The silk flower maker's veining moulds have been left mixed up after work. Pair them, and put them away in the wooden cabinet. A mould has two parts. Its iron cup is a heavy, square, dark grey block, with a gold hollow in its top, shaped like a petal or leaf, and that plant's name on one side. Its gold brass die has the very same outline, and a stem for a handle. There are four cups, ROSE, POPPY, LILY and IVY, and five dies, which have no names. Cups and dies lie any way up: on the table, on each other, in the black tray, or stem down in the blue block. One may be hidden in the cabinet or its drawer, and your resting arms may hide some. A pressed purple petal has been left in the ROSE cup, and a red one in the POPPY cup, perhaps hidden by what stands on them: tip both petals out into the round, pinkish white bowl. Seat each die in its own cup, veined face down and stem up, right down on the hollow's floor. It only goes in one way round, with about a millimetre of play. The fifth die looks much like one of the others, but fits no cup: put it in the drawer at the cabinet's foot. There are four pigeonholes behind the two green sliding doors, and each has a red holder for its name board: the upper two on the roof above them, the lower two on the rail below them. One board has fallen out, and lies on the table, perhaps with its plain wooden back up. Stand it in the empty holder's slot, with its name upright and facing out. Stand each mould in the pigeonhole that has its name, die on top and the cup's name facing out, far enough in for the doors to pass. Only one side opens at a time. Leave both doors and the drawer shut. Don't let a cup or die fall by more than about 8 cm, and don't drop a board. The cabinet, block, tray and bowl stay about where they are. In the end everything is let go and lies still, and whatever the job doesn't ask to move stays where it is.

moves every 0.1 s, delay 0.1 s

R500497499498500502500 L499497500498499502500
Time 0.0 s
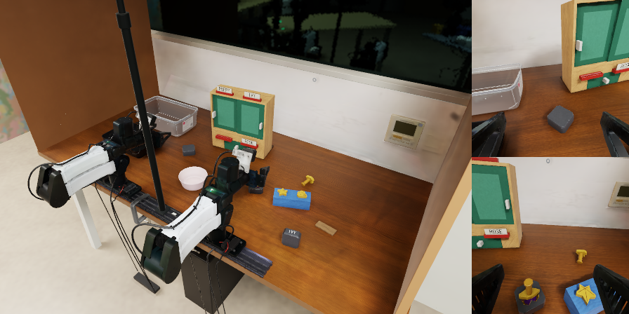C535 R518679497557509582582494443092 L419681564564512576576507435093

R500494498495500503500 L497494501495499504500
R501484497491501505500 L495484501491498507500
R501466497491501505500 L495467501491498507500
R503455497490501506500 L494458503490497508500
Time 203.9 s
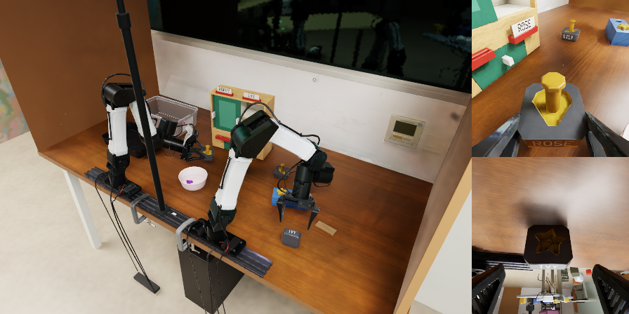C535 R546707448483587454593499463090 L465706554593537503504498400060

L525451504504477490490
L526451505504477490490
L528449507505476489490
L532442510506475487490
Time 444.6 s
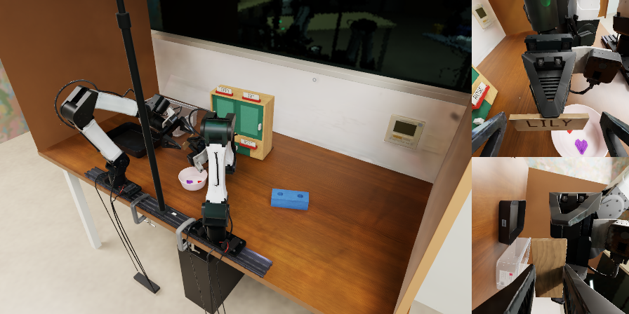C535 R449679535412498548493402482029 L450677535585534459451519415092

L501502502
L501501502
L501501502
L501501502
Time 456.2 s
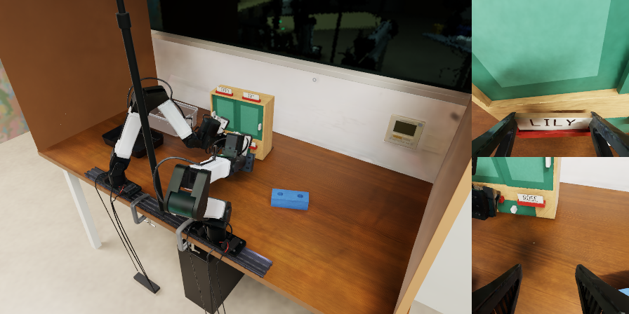C535 R507686515529550582594499467056 L484701587538532587587519455071

L505505495494503491490
L504508497492503487490
L503510498490504484490
L503510498490504485490
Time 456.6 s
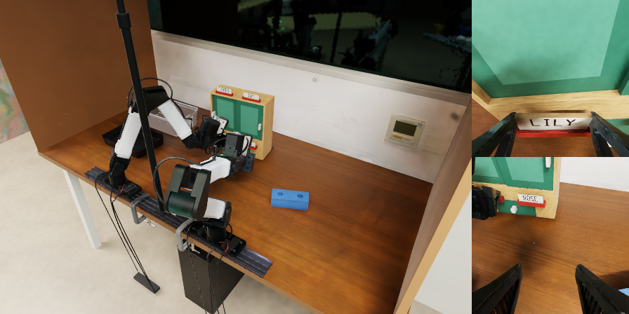C535 R507686515529550582594499467056 L483701587539532586588514455071

L502509499492502490490
L502508500495501495490
L502509500493502492490
L501511501491502489490
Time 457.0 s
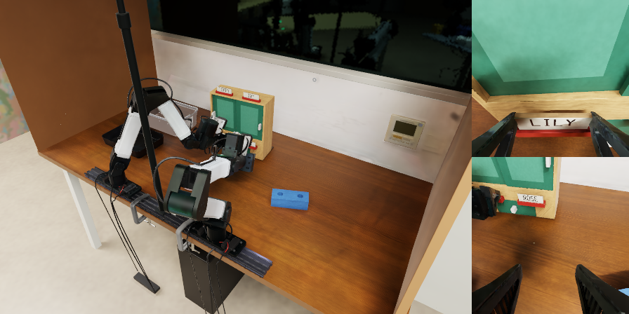C535 R507686515529550582594499467056 L483701587541532586588509454071

L502510499492502491490
L503509498494502494490
L503508498495502495490
L503508498495502495490
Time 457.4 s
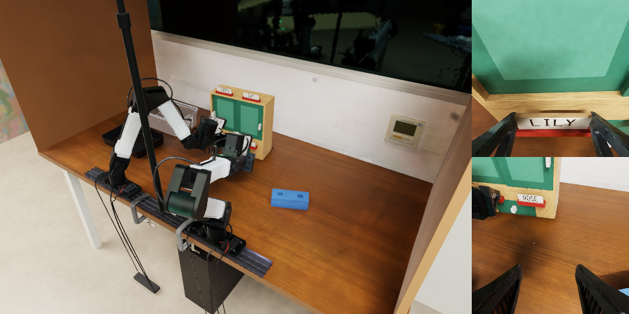C535 R507686515529550582594499467056 L483702587542532585589506454071

L503508499495502495490
L503508499495502495490
L503508499495502495490
L503508499495502495490
L503508499495502495490
L503508498495502495490
L503508498495502495490
L503508499495502495490
L503508499495502495490
L503508499495502495490
L503508499495502495490
L501506501495502495490
L498504503494502495490
L499504502494502495490
L499504502495502495490
L499503502495502495520
L499504502495502495520
L496499494495502495517
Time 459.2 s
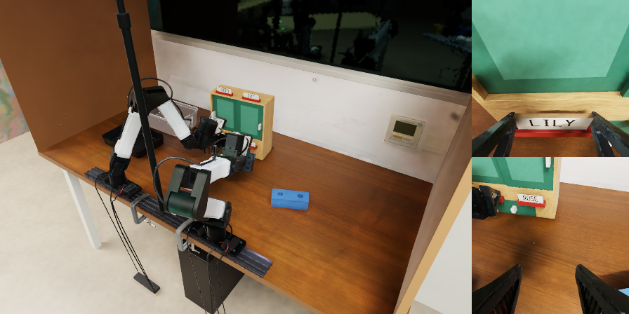C535 R507686515529550582594499467056 L484702587543532584588504453081

L489494486497501497500
L482488478
L481479474
L487479479
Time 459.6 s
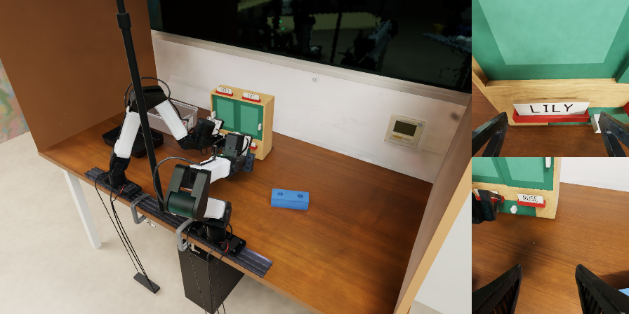C535 R507686515529550582594499467056 L481702583546535582587500451089

L484486483501497499491
L480494484500496501491
L478497483500496501495
L481494486501496500500
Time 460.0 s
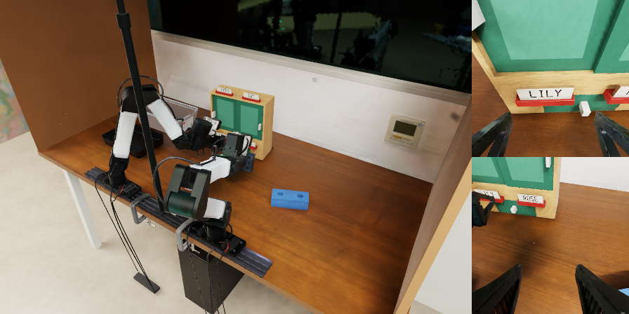C535 R507686515529550582594499467056 L479700576548535580586499449081

L484493491502496499500
L485493493502496499500
L485493493501496499500
L486492493501496499500
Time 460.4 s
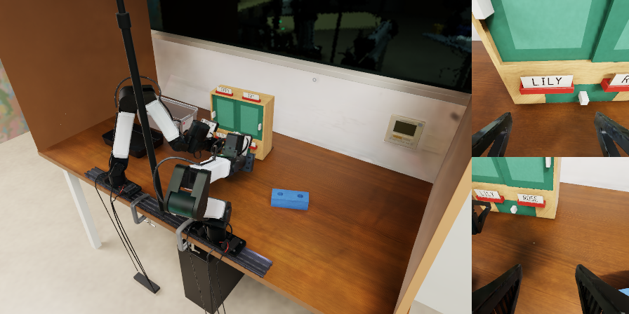C535 R507686515529550582594499467056 L476700573547536581586500450081

L486491493502497499500
L485494493502497500500
L485495493502497500500
L488493496502497499500
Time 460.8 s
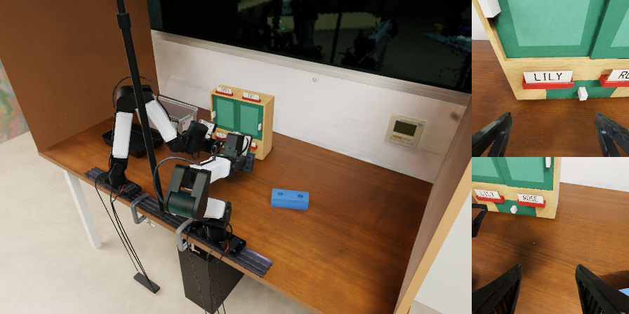C535 R507686515529550582594499467056 L475700570547536581586500449081

L490492498501496499500
L491492500501496499500
L491492500501497499500
L492492500502497499500
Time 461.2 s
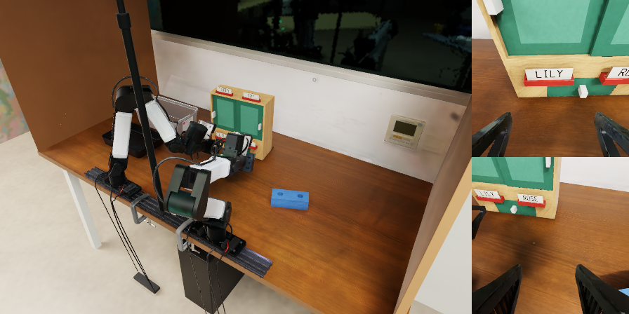C535 R507686515529550582594499467056 L474700570547536581587500450081

L492492500502497499500
L492495500
L494498500
L497500500
